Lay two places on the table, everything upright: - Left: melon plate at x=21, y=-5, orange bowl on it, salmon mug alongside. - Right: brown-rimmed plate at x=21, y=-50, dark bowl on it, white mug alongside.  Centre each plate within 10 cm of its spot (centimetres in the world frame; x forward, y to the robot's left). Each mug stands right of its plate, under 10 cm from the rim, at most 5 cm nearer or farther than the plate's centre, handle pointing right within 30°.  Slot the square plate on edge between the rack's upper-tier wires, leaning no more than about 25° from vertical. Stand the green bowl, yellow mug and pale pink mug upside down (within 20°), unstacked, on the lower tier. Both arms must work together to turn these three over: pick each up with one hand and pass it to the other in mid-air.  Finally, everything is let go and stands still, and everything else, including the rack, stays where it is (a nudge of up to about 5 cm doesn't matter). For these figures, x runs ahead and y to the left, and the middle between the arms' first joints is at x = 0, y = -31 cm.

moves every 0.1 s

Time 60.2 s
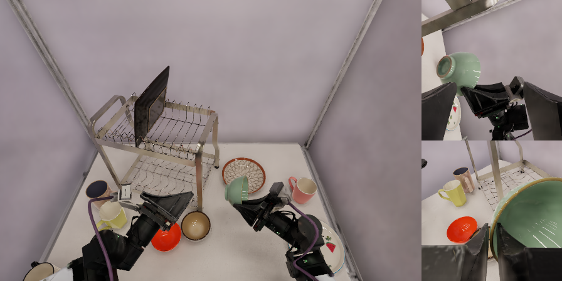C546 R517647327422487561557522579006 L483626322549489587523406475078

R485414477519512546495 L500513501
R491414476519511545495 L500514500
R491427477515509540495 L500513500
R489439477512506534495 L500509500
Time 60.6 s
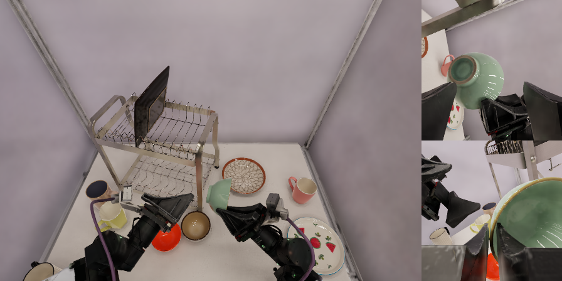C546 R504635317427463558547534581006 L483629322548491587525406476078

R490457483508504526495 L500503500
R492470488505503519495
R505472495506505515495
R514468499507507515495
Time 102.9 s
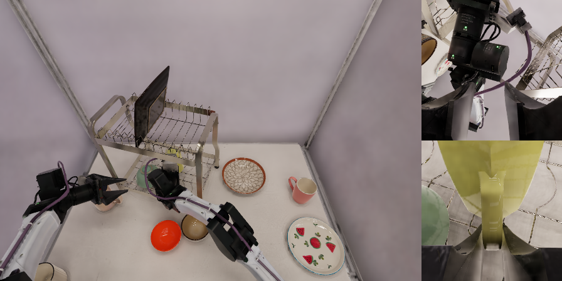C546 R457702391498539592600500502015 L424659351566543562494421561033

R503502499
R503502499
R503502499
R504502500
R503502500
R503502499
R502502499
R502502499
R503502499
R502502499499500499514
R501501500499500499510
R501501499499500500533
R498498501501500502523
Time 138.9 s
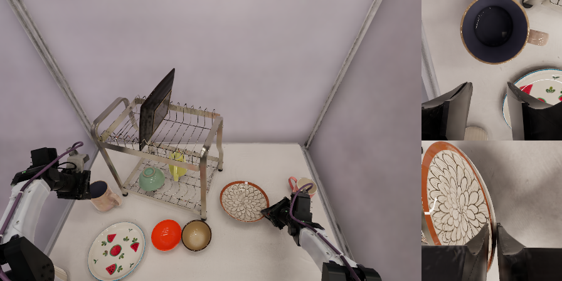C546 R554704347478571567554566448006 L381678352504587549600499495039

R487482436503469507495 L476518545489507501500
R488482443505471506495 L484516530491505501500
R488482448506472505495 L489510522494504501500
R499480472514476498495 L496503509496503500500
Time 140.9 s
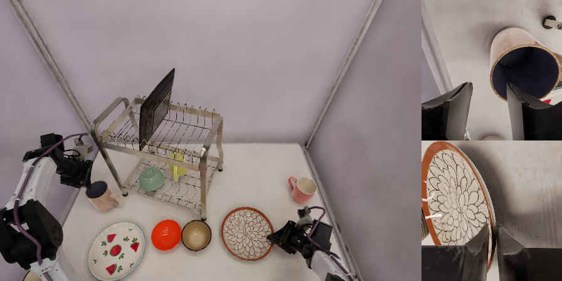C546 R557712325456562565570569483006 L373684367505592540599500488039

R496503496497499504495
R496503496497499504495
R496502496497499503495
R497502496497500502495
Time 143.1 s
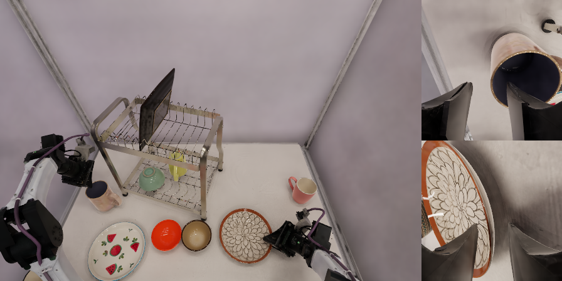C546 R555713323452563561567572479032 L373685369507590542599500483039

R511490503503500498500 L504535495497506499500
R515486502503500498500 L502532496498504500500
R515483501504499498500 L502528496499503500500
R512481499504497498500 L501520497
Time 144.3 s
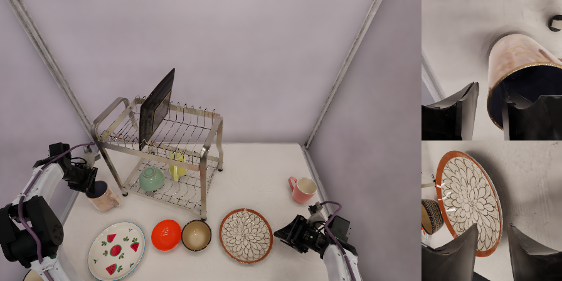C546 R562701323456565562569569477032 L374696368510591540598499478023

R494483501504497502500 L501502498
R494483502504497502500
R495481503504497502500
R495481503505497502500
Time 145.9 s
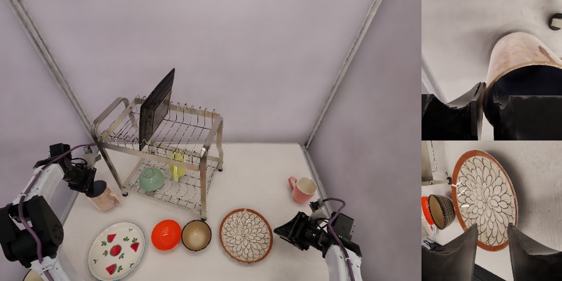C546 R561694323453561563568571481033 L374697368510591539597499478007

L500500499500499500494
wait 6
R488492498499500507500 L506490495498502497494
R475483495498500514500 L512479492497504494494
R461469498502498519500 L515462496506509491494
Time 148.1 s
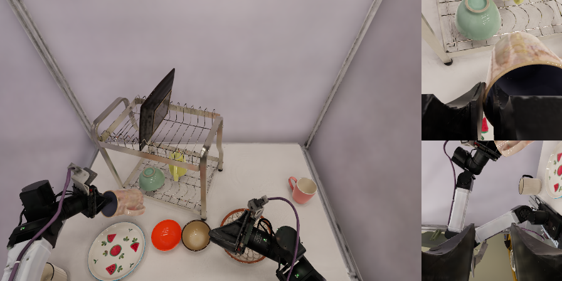C546 R497649305409498542500600506040 L416662341551539577585491448007

R449472492491495524505 L574423478539513481494
R462489497489498515505 L571422475541515479494
R472497500490500509500 L567420472543516478494
R488491505495503508500 L558421470543517478494
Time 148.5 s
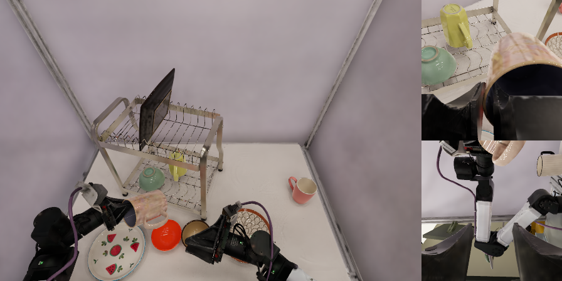C546 R483651300405496532494600493045 L437654333566512574575493434007

R496487509498505507500 L551421468543517478494
R501486511500506506500 L538434475535513481494
R502486510501506506500 L528448481528510482494
R502487510501506506500 L517463490518505486494
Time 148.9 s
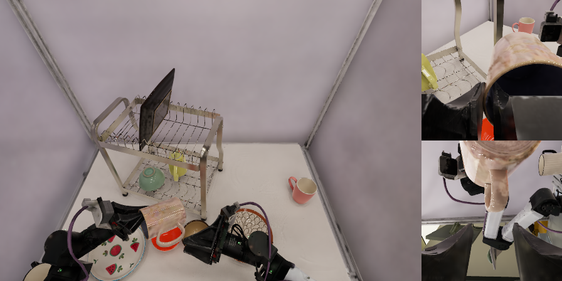C546 R482651300405496532493599490045 L454648323581486557557499418007

R502487510501506506500 L510475498511502489494
R501489508501505505500 L503473502509498492494
R500493506500503503500 L498469504510496492494
R500496504 L497465503511496493494
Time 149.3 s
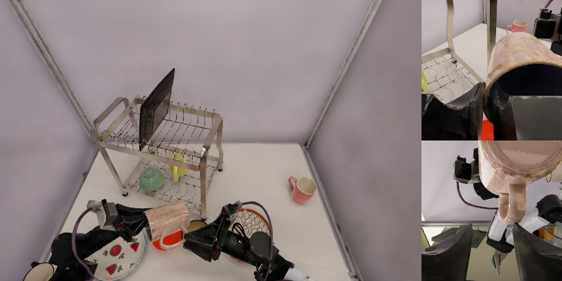C546 R482648302407491536487599492045 L457650323583483554554497416007

R500498502 L497466502511496493494
L498467501510497494494
L498468501510497494494
L498469501510497494494
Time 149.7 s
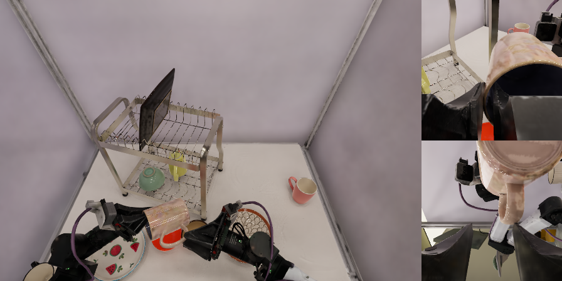C546 R482648303408490537486599492045 L457649323581481555555497417007

L498471500510498495494
R500502499 L498474500509498496494
R500503499 L498479500507499498494
R500503499 L498485501505499499494
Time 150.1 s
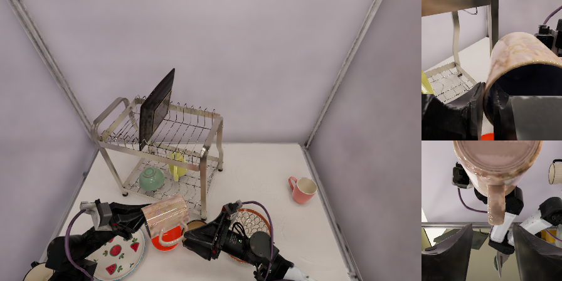C546 R482647303408490537486599492045 L457643323580475554556501417007

R500502499 L499493501
R500502499 L499500502
R499502499 L499505502
R499502499 L499505502
R499502499 L500505502
R500502500 L500505501
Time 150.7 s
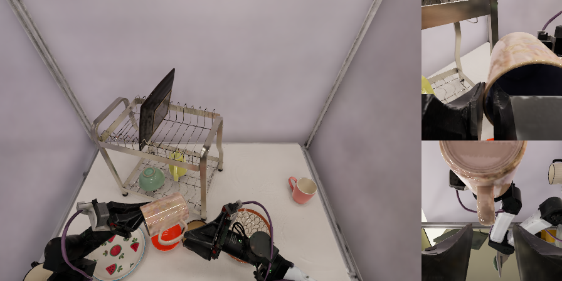C546 R482648303408490537486599492045 L457641323580473553556503417007

L500505501
L500504501
L500504501
L500504501
L500504501
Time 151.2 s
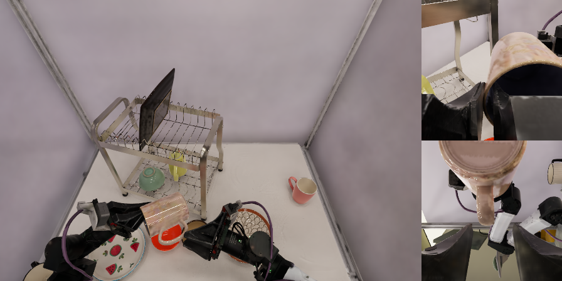C546 R482648303408491537487599491045 L457641323580473553556503417007

L500503501
L500502501
hold
hold
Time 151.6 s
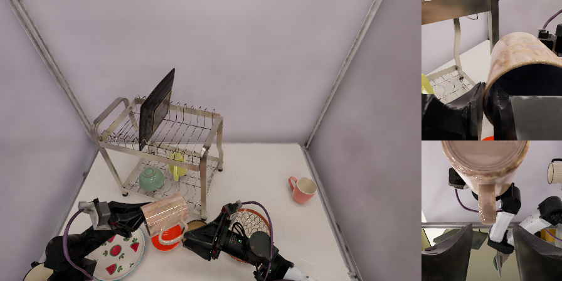C546 R482648303408491537487599491045 L457642323580474553556502417007

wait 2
R495498499500501500500
R490496498500503499500
R486494499500504500500
R484492501500506500500
R482494507500507500500
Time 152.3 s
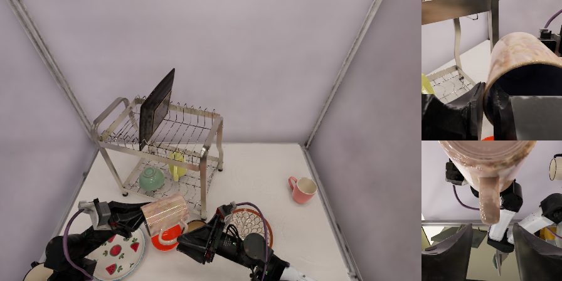C546 R477646300407491536488599492045 L457642323580474553556502417007

R480494509500508500500
R485495509500507500500
R487495509500506501494
R489494510501506501494
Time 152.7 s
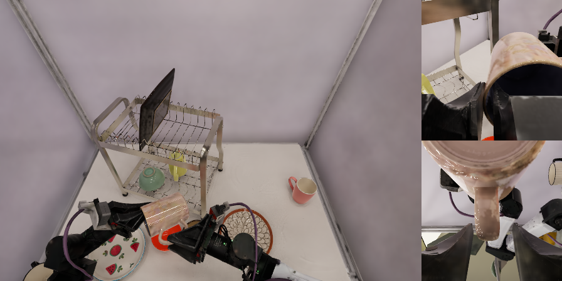C546 R472646301408493538489599491042 L457642323580474553556502417007

R488494509501505501495
R489492507501504502500
R491491506501503503500
R492491506501503503500
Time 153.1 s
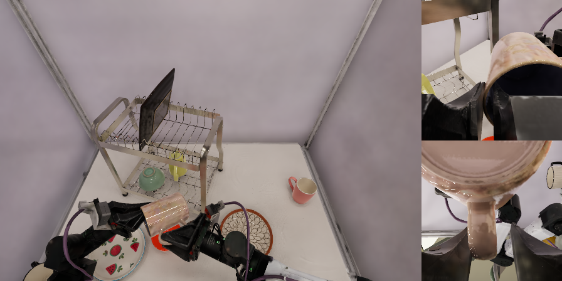C546 R468647302408495539491599491040 L457642323580474553556502417007

R492490505502503503500
R492489504502503504500
R495489504502503504500
R497490504502503504494
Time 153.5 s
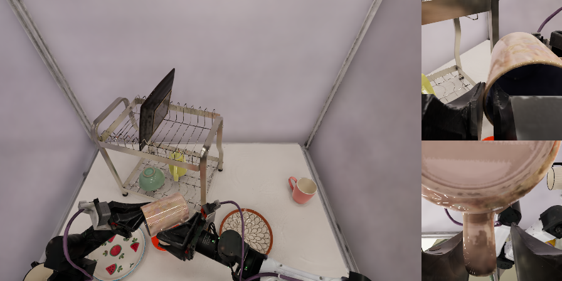C546 R465647303408495539491599491039 L457642323580474553556502417007

R500490504502503504494
R501490503501503504500
R501492503501503503500
R501493503501503503500
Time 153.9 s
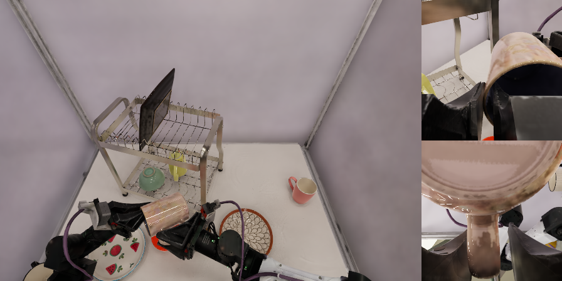C546 R465646303409494540490599492034 L457642323580474553556502417007

R501493502501502503500
R501494502501502502490
R501496501501501501490
R500498500500500501492
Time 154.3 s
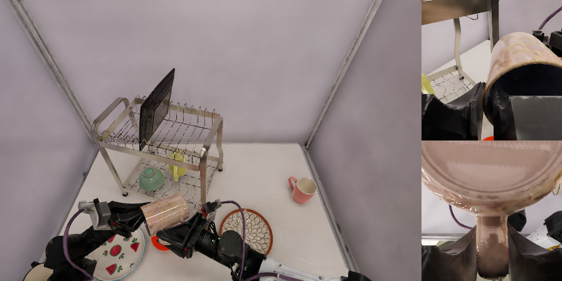C546 R465645304410492542488599493025 L457642323580474553556502417007

hold
hold
hold
R500501499500500499476
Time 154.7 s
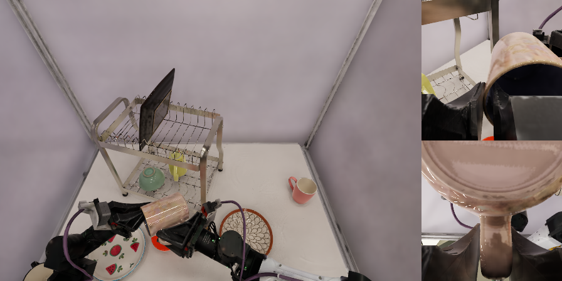C546 R465644304410491542487599493022 L457642323580474553556502417007

R500502499500500499476
R500501499500500500482
R500501499500500500482
R500501500500500500482
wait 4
L500500500500500500514
L500500499500500500512
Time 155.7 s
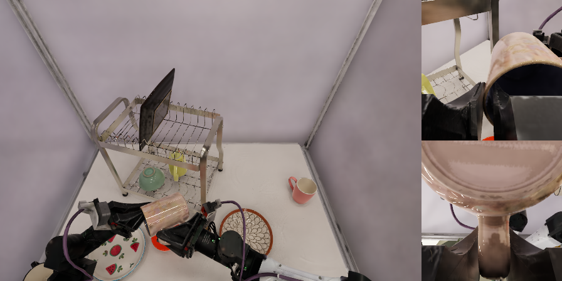C546 R465644304410491542487599493019 L457642323580474553556502417007

L500500499500500500510
R501497499 L500505501
R502496499 L500506501
R502496499 L500505501
R502496499 L500505501497500500516
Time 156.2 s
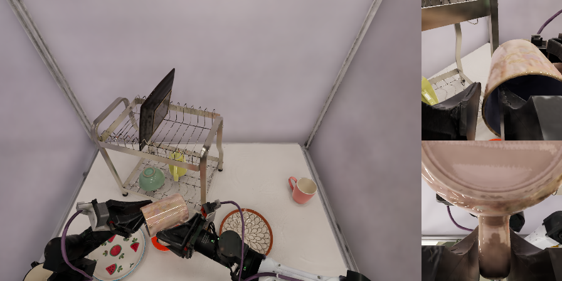C546 R465645304410493542489599492019 L457640323580472553556504417020

R501496499 L500505501497500500516
R501496499 L500505501497500500512
R501496499 L501506501
R502496499 L501506501
R502496500 L500506501
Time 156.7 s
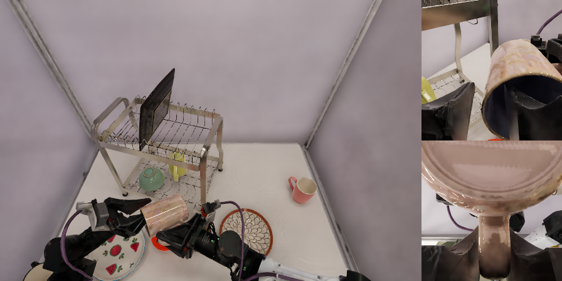C546 R465645304409493542489599492019 L457640323580472553556503417033

R502496500 L499499480502509503500
R501496500 L498492458507519504500
R501512502497501495490 L478496467500510502500
R501527505495503488490 L462505482492498499500
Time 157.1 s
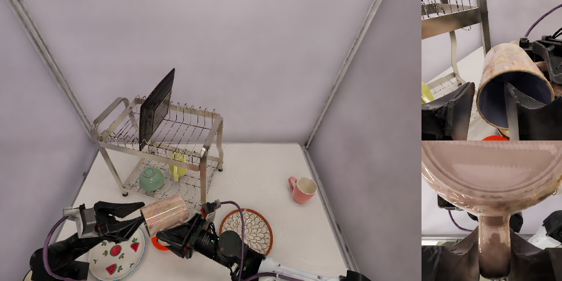C546 R465646304409494542490599492019 L451636317582471549553507415033

R503538508493506481490 L452510507480486495500
R505546510493508474490 L451509523473481490500
R508537511497511471490 L453494531475479488500
R509524510500513470490 L450478535479475487500
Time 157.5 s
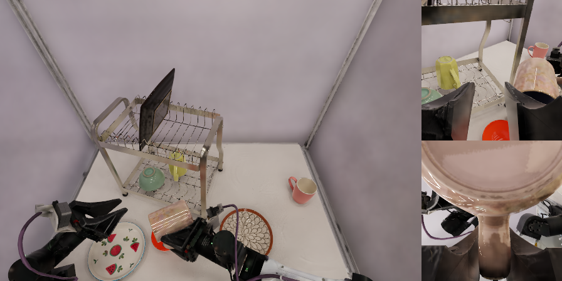C546 R467659305414517547511598485019 L435635322566475571571489430033

R509508510504513468490 L451459531488474490500
R511499510506514466490 L450451530494472492500
R513499510507514462490 L458453525497476496500
R517506509506515459490 L464457522500479498500
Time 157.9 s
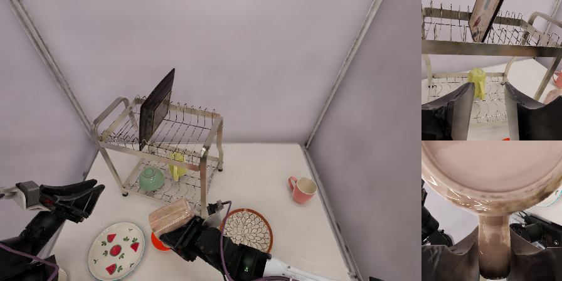C546 R467655306425534557534593489019 L422617329545473585584481450033

R519512508505515455490 L474467516501485501500
R520519509504515453490 L482474511503490502500
R521522509503515451490 L488486508502494502500
R523520508503515451490 L493494505501496502500
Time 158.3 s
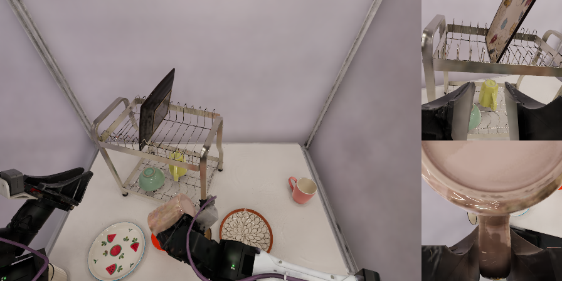C546 R466653306445553564562578488019 L417609332537471588589482457033

R525516508504515451490 L495498504501497502500
R527513507505515452490 L497498502501498502500
R530516513506515452490 L498497502501499503500
R533519518507515451490 L498497501501499503500
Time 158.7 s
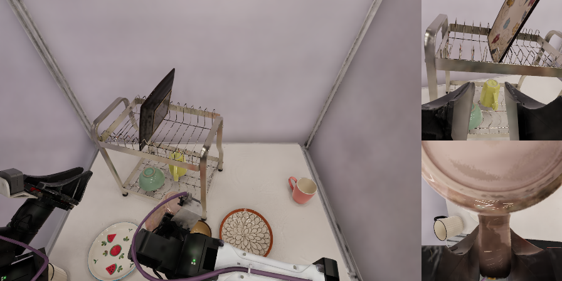C546 R463653306467565569581557486019 L417609332536471589589482458033

R529526531508516454490 L498498501
R524529539510516457490
R522539549511515460490
R523544557511515461490
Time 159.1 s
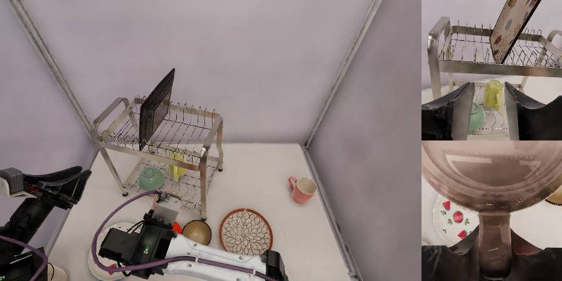C546 R458664314496568573593529479019 L416609332535471589590484459033

R529547559510514463490
R533544556509513465490
R533533543508510470490
R531521532507507475490
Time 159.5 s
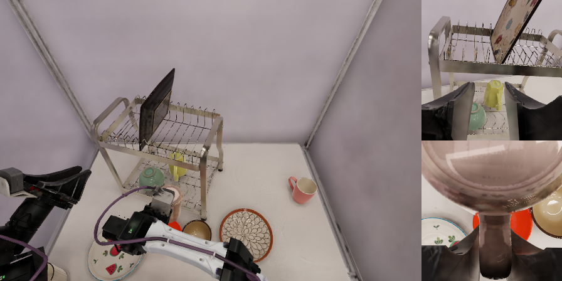C546 R458680328515566574594512469019 L416609332535471589590484459033

R528505520507504479490
R528495513507502482490
R528490510507502483490
R529491509506502483490
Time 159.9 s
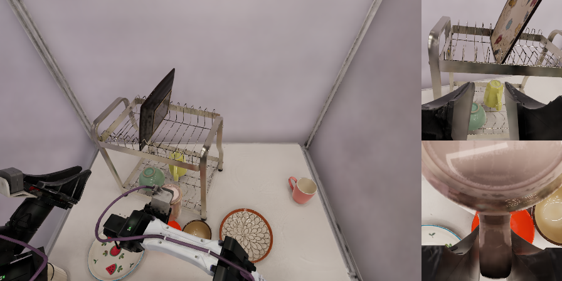C546 R458683330519564574594509468019 L416609332535471589590484459033

R529491509506502484490
R529491509506502484490
R528492508506502484490
R526493506505502485490
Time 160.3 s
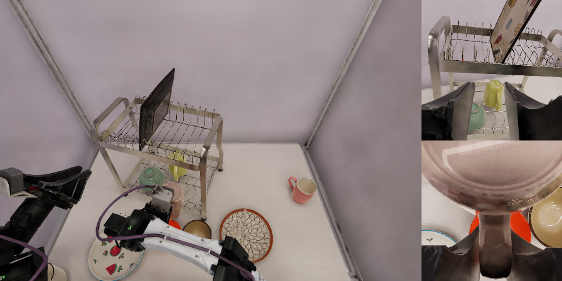C546 R459682332521562576594508468019 L416609332535472589590484459033

R522495504503502487490
R517498501502501490490
R512500499500501492490
R509501498500500495490
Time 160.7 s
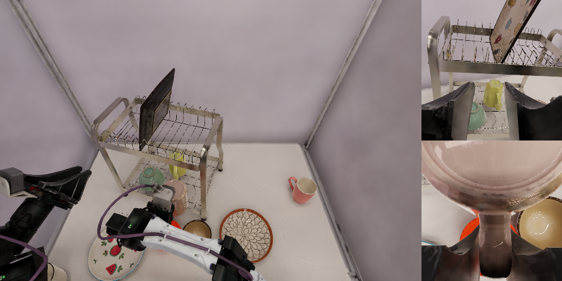C546 R464680333527557578594500467019 L416609332536472589590484459033

R505502498
R501502498
R501502498
R500501498
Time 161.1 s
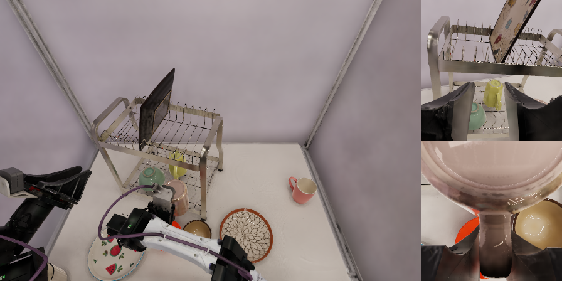C546 R465681333529556578594497467019 L416609332536472589590484459033

R500501498
R498498499
R498498499
R498498499
R498498499
R498497499
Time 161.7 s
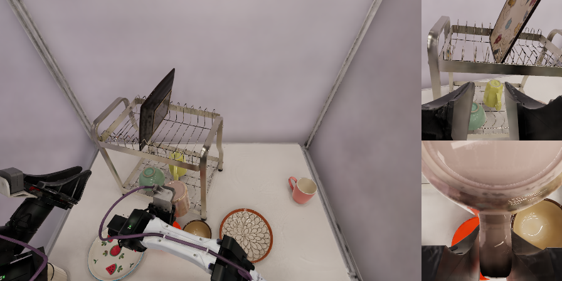C546 R465682333529556577594496467019 L416609332536472589590484459033

R498497499
R499497499
R492500512501499507490
R485503525503499512490
R489506532503498511490
R496504537503499510490
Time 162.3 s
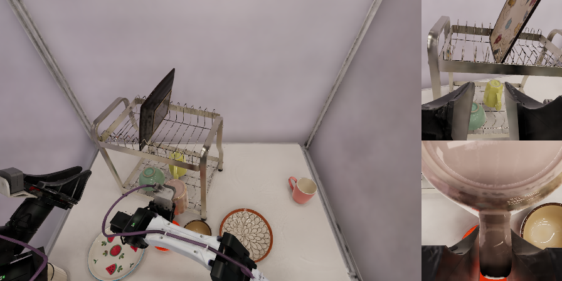C546 R464685338527556579595500467019 L416609332536472589590484459033

R503503536501499507490
R505501533500498505490
R505500531500498505490
R506501530499497504490
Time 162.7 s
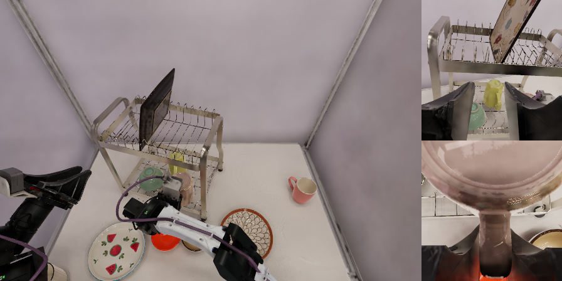C546 R469689348528555579594500466019 L416609332536472589590484459033

R504500530499497505490
R502499531499497505490
R501498532499497506490
R500499532499497506490
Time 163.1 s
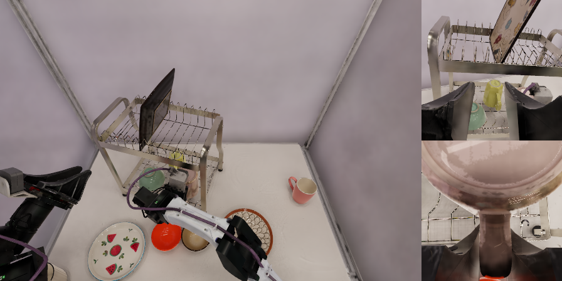C546 R473690357529554579594499466019 L416609332536472589590484459033

R500502533500497507490
R501504534500497507490
R502512528499498505490
R502517522498498504490
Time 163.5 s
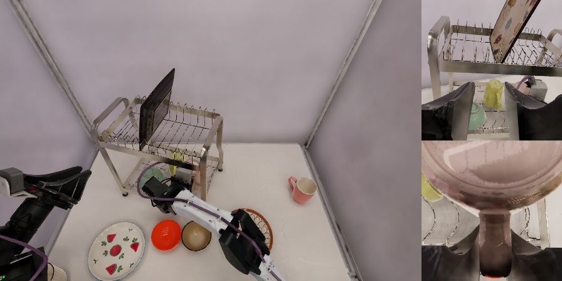C546 R477691366530554578593499464019 L416609332536472589590484459033

R497520514499497503490
R492525508498497503490
R492526503497496502490
R492526501496497502490
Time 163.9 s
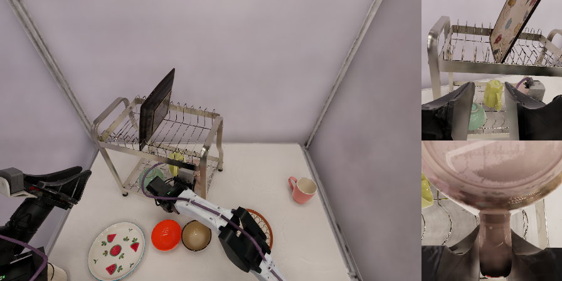C546 R479695367531554578594497465019 L416609332536472589590484459033

R492524501496497502490
R492520501497497503490
R490516502497497503490
R490516502497497503490
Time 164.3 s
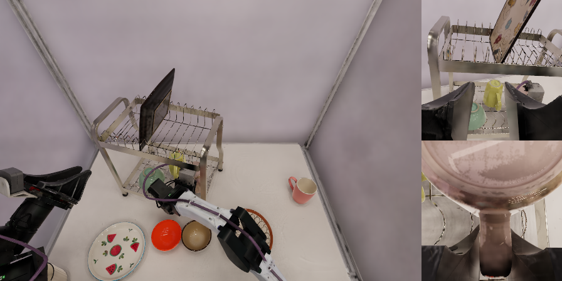C546 R480698367532554578594495465019 L416609332536472589590484459033

R489512503498498504490
R489512503498498504490
R490512503498498504490
R492510503498498503490
